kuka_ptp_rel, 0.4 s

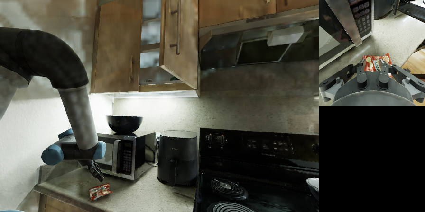R joints -152 -70 124 -159 -122 65, 465 247 78, 43 -38 -82, -66 -75 0, 47. Camera -92 -301 420, 93 37 7, 37 -93 4

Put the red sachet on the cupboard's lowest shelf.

PTP_REL {A1 -5.77, A2 4.68, A3 -0.04, A4 -7.94, A5 1.66, A6 -6.42}
GRIP(46.8)
